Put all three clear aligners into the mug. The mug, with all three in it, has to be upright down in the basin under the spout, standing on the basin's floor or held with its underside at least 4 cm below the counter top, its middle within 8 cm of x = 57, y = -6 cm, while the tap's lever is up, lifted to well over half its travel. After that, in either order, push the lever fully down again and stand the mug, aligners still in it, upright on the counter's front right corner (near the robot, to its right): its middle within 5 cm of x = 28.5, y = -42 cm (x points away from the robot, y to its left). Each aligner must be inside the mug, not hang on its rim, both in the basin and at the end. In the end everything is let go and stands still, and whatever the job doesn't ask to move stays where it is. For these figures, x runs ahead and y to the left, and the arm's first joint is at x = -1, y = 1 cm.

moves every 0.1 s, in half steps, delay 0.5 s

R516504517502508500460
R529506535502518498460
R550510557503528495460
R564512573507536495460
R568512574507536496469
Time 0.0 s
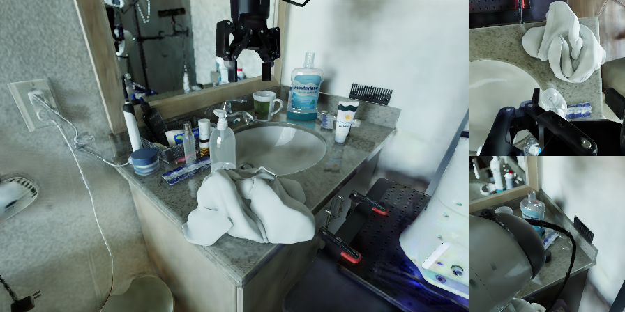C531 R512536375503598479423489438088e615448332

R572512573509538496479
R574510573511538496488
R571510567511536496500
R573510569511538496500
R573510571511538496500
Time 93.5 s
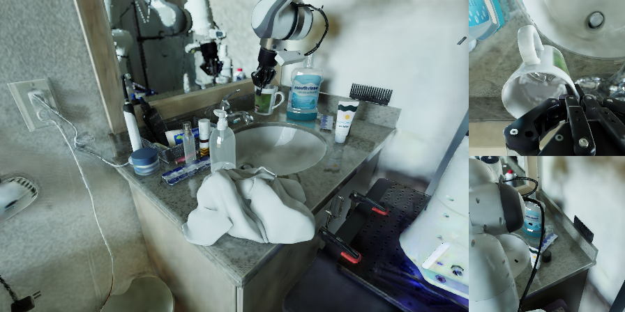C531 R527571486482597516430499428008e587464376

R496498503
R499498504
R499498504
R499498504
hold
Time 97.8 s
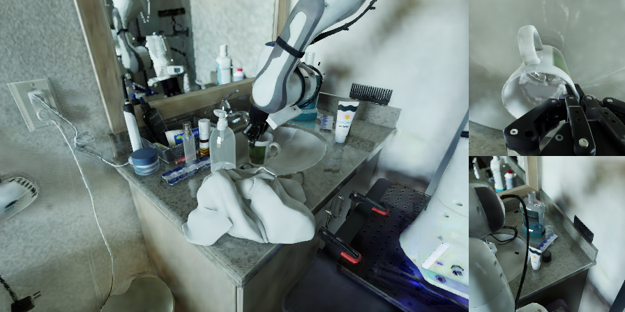C531 R518605442486597521430505428007e579463367

hold
hold
hold
hold
hold
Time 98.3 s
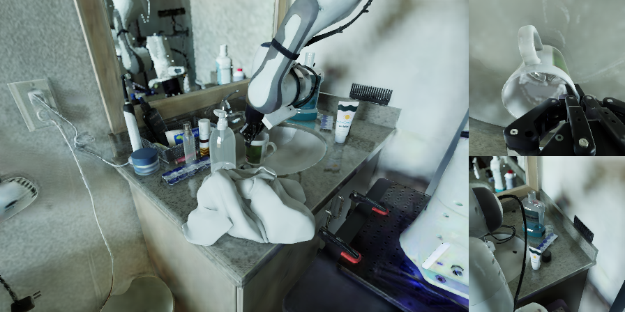C531 R516605443486596522430506428007e577464367

hold
hold
hold
hold
hold
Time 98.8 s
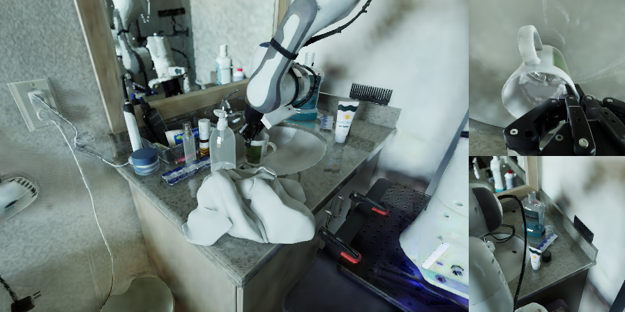C531 R516606443487597521430506428007e577464368

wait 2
R518498490
R536496478
R556486473
R573474467500496502493
R589434484503492504493
R600400500503488504493
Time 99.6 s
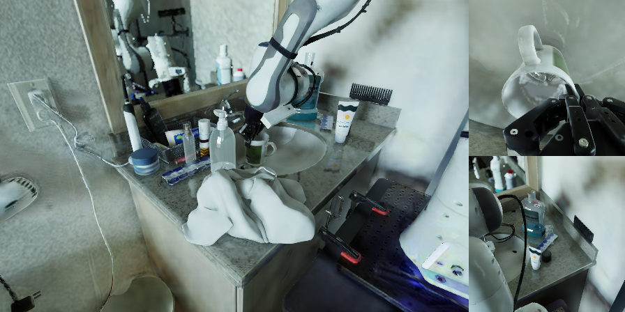C531 R516606443487597520430506429007e578464368

R609374517503486504493
R616362520501484504493
R624364518501482504493
R627374513501480504493
R632388508501480504493
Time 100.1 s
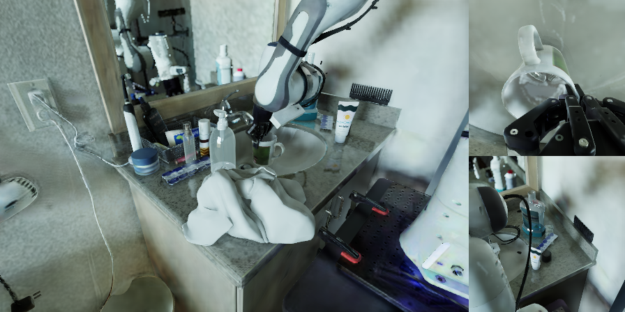C531 R526603443488597520431506428007e584461366

R634400506499482504493
R618418501499484504493
R601432496497486507493
R584444493499486506493
R557460489499488506493
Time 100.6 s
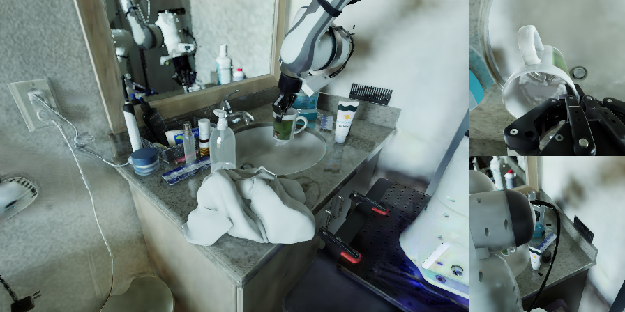C531 R548581453487597520437507423007e601452357

R555464491500488508493
R562466492500488508493
R573464496500488508493
R558466496500490508493
R562468496500490508493
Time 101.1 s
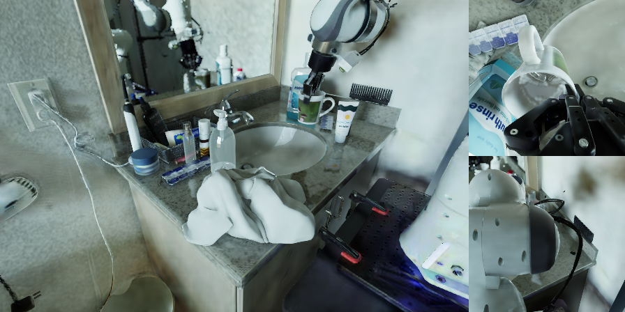C531 R569568457487597518442507419007e613449348

R562468496500488508493
R573468498502486508493
R559472498502488508493
R563478498502490508493
R564484495502492508493
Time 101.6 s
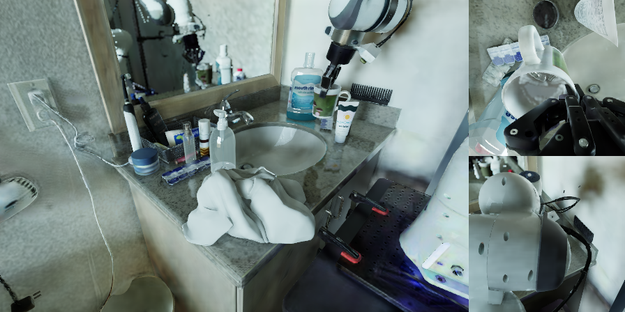C531 R583564459486598517446507416007e618449344

R574488493502494508493
R560490494502494508493
R561496490502496508493
R562504485502494508493
R570510482501494506493
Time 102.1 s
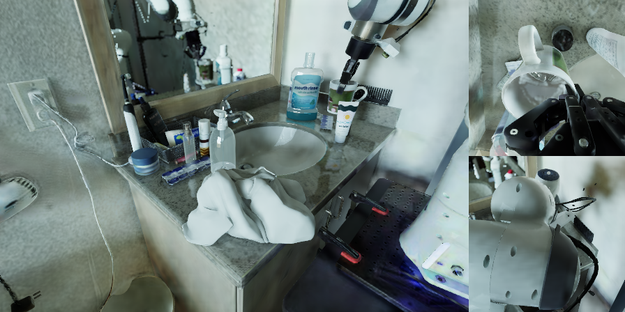C531 R597561459485598516450506414007e622449341

R556510483503496505493
R557518480504496507493
R557526478504496507493
R563532477504494507493
R544524483504496507493
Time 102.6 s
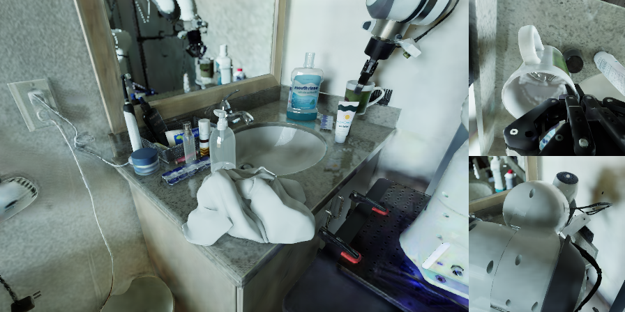C531 R613562458485598515450506414007e624449340

R525538491505496507493
R506546499505496507493
R498554502505496505493
R495546505505498505493
R491542508507498503493
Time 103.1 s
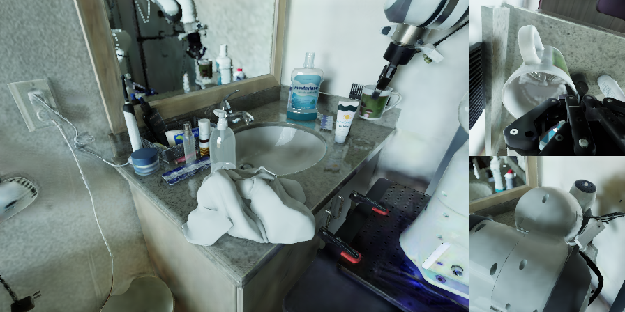C531 R627566455484598514450504413007e626449340

R485536509507498505493
R484532509507498505493
R485528507507498505493
R487526509507498505493
R487526509507498505493
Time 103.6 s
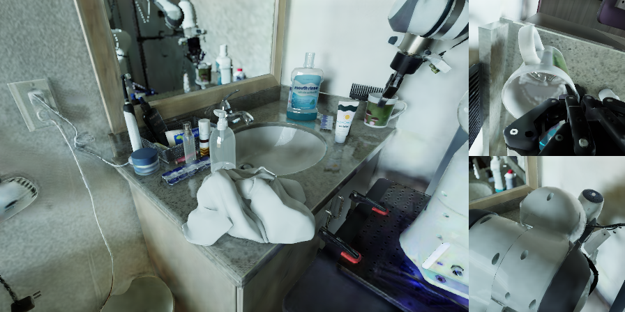C531 R630573453484598513451503413007e625449343

R489526506507500505493
R489524506507500505493
R489518506507500505493
R489514504507498503493
R490514502507498503519
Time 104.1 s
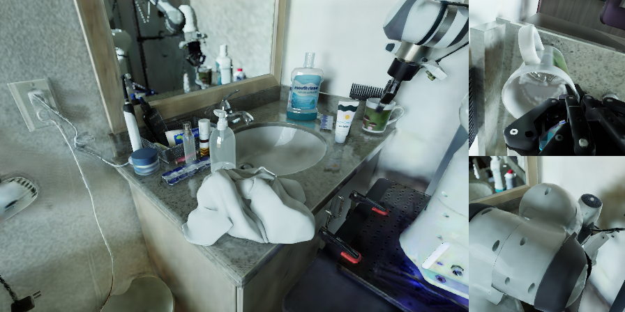C531 R629577453483598513451503413007e624450347

R490514502505498503519
R490514500505500503518
R490514500505500503509
R491514498
R493510495
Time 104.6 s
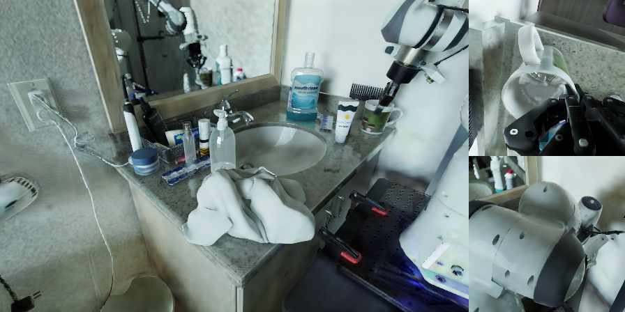C531 R629579454483598514451504413008e623450349

R497506496
hold
hold
hold
hold
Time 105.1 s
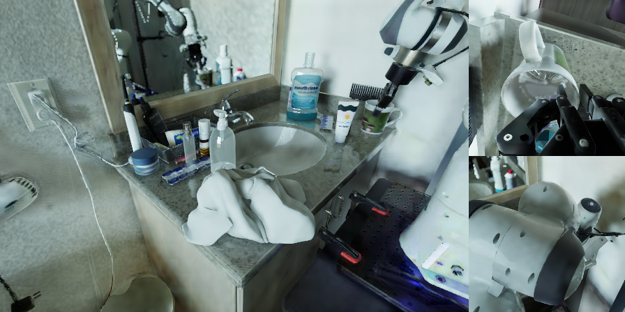C531 R628580454482597516452505413027e623450349

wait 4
R503472495
R509446492
R500418488498504500500
R489396484496508503500
R459408488495514503474
R433428493494520501474
R417454494492524500477
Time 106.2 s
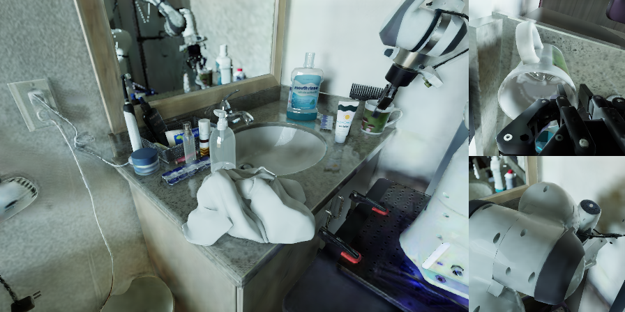C531 R628579455482597517452506413027e624450347

R435478493491520498486
R436488495489522496500
R436490495487524496500
R426488498487528496500
R441490500489524496500
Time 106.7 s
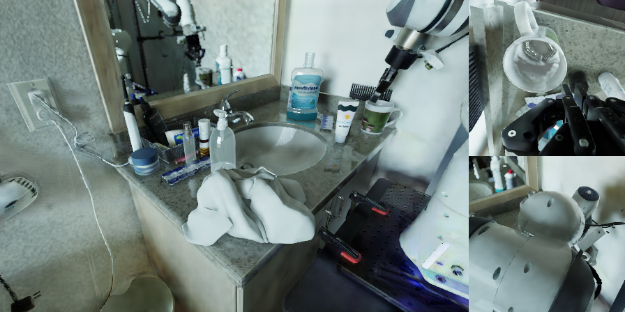C531 R619565455480596518445504417004e627449338

R438490504489522494500
R433490509489524494500
R423488513489526494500
R437492513491520494500
R435494513491520494500
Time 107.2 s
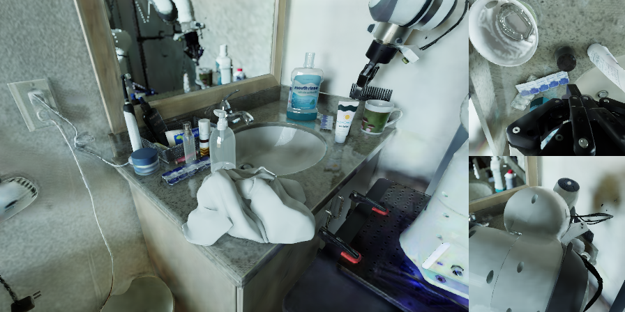C531 R604563455480597517434500425000e625449338

R434494515491520494500
R424492517489522494500
R436496515491518494500
R432496518491520494500
R428496518489520494500
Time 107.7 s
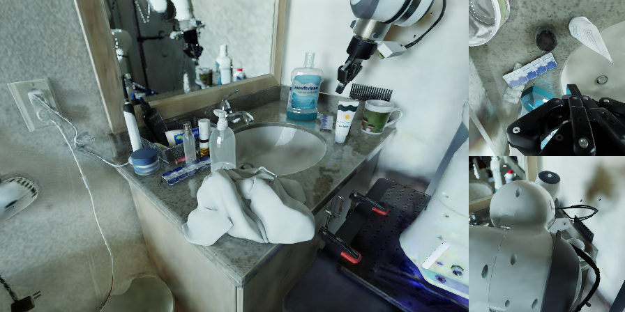C531 R590560457481597517426497433000e622449339

R418494520489522494500
R434496517491518494500
R430498518491520494500
R426498519491522494500
R418496520489524494500
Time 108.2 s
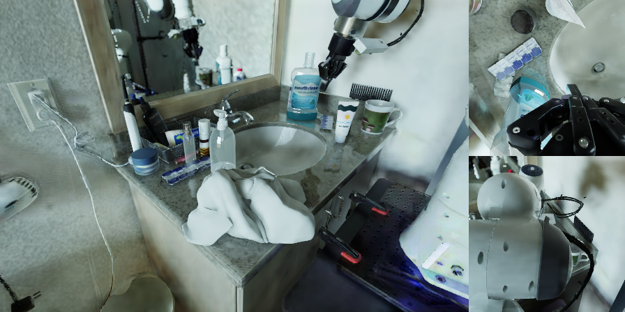C531 R576558459482597516419495442000e617449343

R432498518491520494500
R431500520491520494500
R427500521491522494500
R417500523489526494500
R432500518491522494500
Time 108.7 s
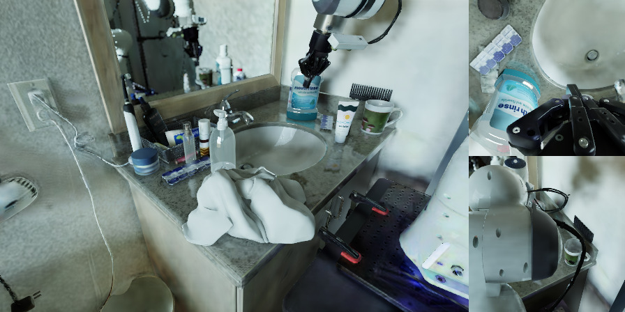C531 R562556461483597515413492451000e612449348

R429502520490522492500
R427504521490522492500
R417502523490524492500
R433504522492520491500
R429506522492522491500
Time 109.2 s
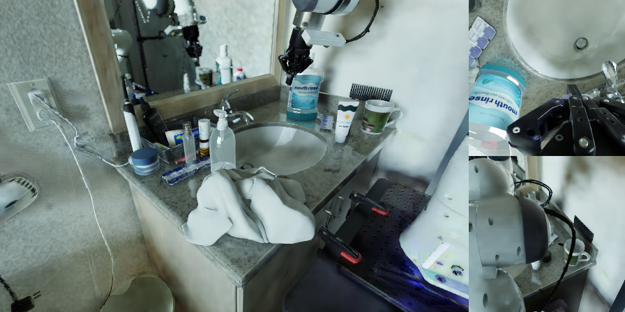C531 R547555464484598514408490462000e606451353

R427508523492522491500
R419508524492524491500
R435508521494520491500
R431510524494520489500
R427510525494522489500
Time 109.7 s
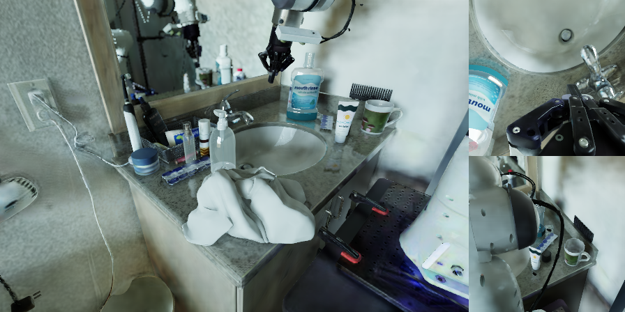C531 R532554466484598512404488473000e599453359

R418508527494522491500
R431508524494518491500
R435524519494520491500
R438538517494520491500
R466552505496518491500
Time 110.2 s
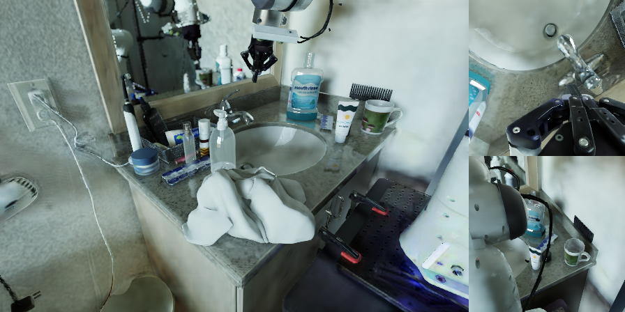C531 R518554468485598511402487484000e592457365

R493560493496512491500
R520558486498508490500
R531550484500506492500
R533538483500506492500
R535536481501504494500
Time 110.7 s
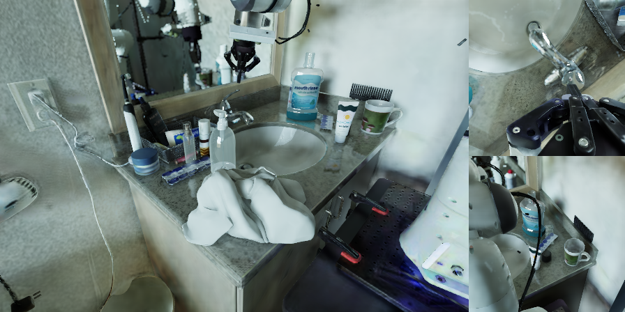C531 R504556470486598510401487494000e585462369

R535532479501504494500
R536530478501504494500
R533522481501504494500
R531520482501504494500
R531518482501504494500
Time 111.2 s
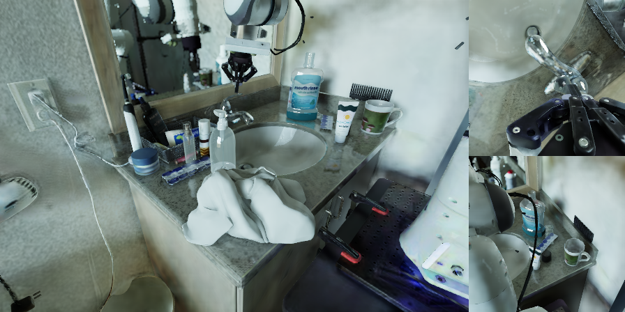C531 R505564468488599509401488496000e583463371

R531520482501504494500
R531522482501502494500
R529520484501502494500
R527520484499502494500
R527520484498502492500
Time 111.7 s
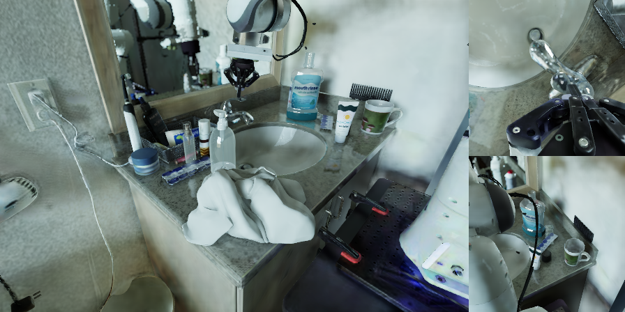C531 R507568466488599509401488497000e583463370

R527520484498502492500
R527520484498502492500
R527520484498502492500
R525520485498502492500
R524520487497502495500
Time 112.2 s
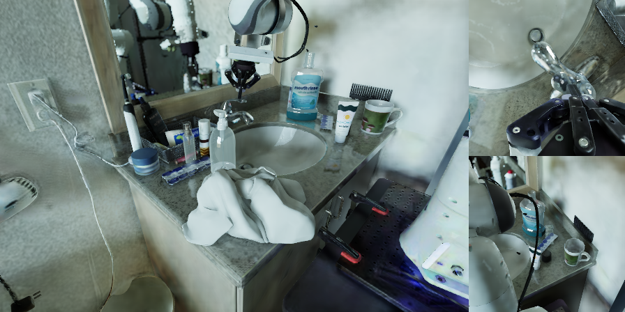C531 R507568466487599510401487497000e584462370

R520520490497502495500
R518520490497502495500
R524496485497502495500
R529470480497502495500
R541440469497502495540
R549410462497504496540
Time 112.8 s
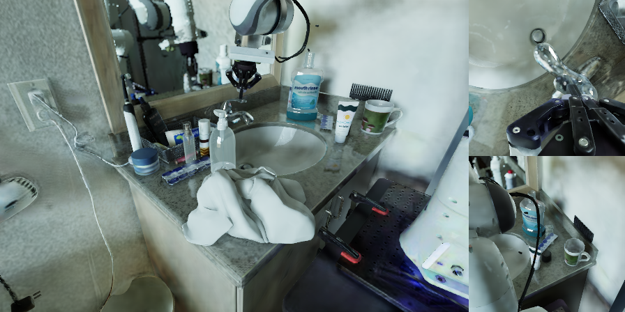C531 R508568465488599511401488496000e585461369

R554388454498504498540
R559378449500504498540
R547410460500502498540
R533444471500502498540
R519474484500502498540
R511492494499502496540
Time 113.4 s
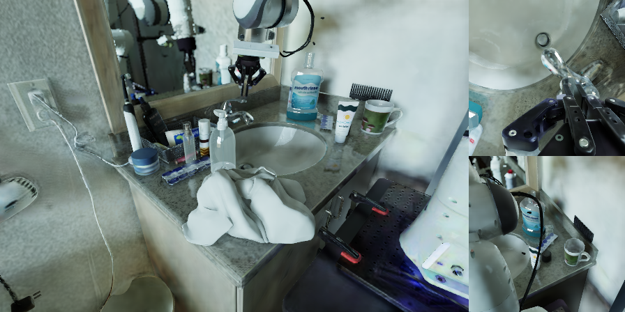C531 R513561461490599510401490497021e589458365

R506496501499502496531
R505494503500502498522
R503492504500502498513
R501492504500502498505
R501490504
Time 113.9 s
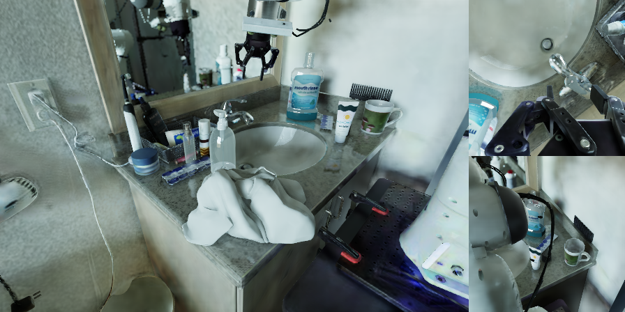C531 R518550456489599510401490497065e596453358

R499490504
R497492505
R496496503
hold
hold
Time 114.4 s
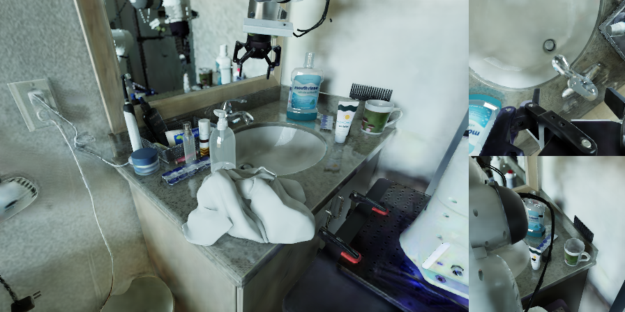C531 R519550456491599509400491498087e596453358

hold
hold
hold
hold
hold
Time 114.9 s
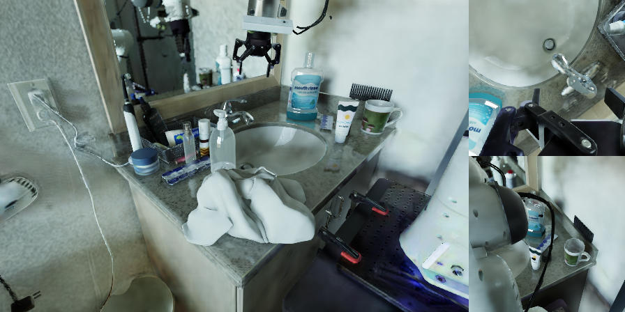C531 R519549456491599509400491498087e596453358

hold
hold
hold
hold
hold
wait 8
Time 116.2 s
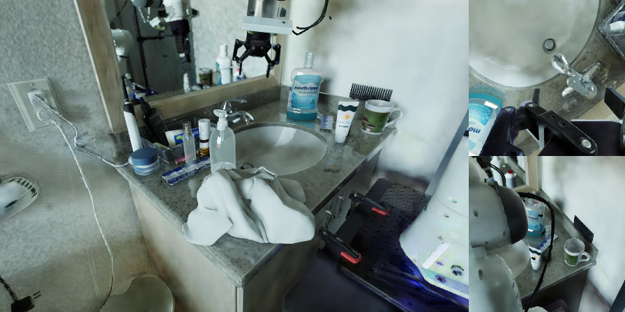C531 R519549456491599509400491498087e596453358

done
